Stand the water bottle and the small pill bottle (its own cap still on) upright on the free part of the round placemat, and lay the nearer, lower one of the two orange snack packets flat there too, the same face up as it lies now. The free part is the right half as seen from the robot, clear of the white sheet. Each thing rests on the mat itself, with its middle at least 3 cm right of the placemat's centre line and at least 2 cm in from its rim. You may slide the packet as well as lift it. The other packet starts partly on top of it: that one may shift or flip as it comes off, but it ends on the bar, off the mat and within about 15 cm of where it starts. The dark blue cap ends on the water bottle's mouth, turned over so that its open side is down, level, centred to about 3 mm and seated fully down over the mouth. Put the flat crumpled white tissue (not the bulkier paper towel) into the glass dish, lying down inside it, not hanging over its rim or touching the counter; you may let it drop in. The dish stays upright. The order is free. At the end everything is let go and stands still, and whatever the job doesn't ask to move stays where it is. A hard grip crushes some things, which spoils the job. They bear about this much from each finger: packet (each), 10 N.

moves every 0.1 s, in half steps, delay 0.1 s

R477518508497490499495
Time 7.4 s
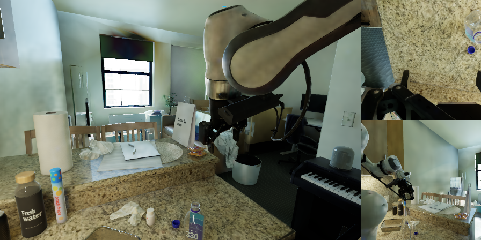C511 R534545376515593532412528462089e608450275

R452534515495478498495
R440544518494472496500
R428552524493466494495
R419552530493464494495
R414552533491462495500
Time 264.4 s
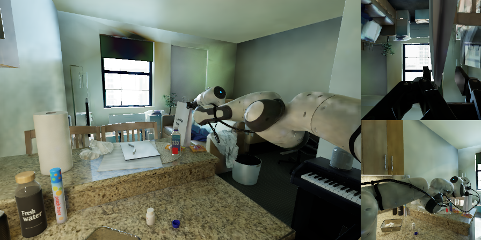C511 R519535548465534587407499464040e577528387

hold
hold
hold
hold
hold
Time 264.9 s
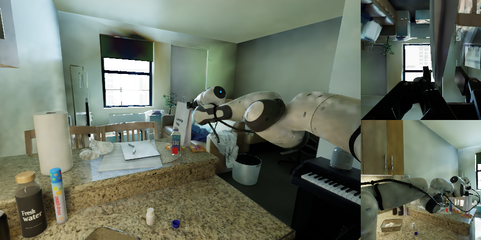C511 R519535548466535587407500464040e577528387

hold
hold
hold
hold
hold
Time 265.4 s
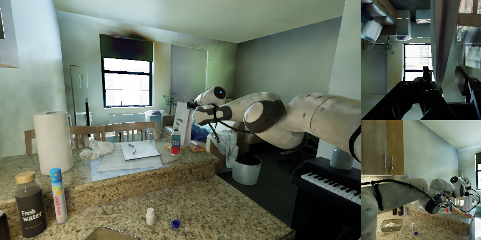C511 R519535548466534588407500464040e577529387

hold
hold
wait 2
R500500500500500500484
R500500500500500500484
R500500500500500500487
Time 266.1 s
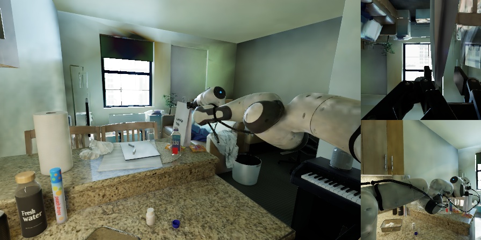C511 R519535548466534588407500464033e577529387

hold
R500500500
hold
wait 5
R500500500500500500490
R500500500500500500490
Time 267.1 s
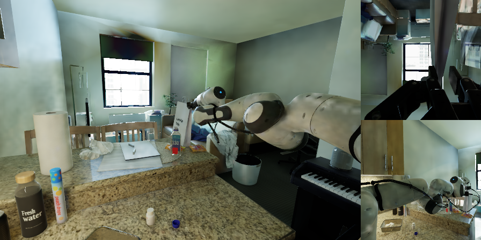C511 R519535548466534588407500464023e577529387

R500500500500500500493
hold
hold
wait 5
R500500500499500498486
R500500500499500498486
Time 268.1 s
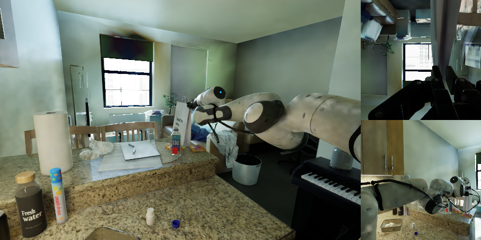C511 R519535548466534588407500464013e577529387

R500500500500500500489
R500500500500500500490
R500500500500500500490
R500500500500500500490
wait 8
R502500499
R502498499
R504498498
R506496499
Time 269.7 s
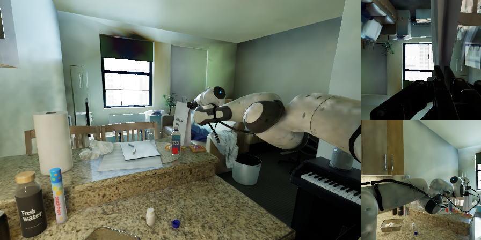C511 R519535548466534588407500464010e577529387

R508496499
R508496499
R507496497498496501490
R506496495
R508496494498494501490
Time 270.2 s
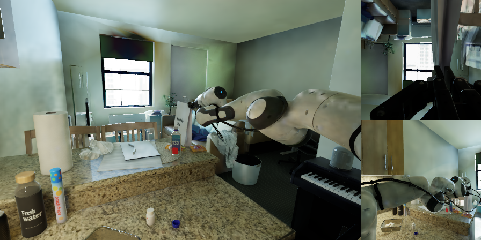C511 R521535548466534588407500464010e580525388

R507496492498494501490
R507496490498492501490
R504496489498492501490
R503496488498490501490
R500494487500490500490
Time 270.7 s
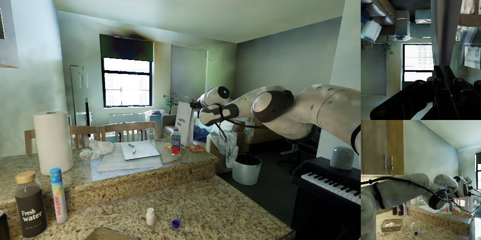C511 R524535548465535587407500463010e584521389

R500496487500488500490
R500496487502488499490
R499496487502490499490
R499498487501490497490
R495498489501492497490
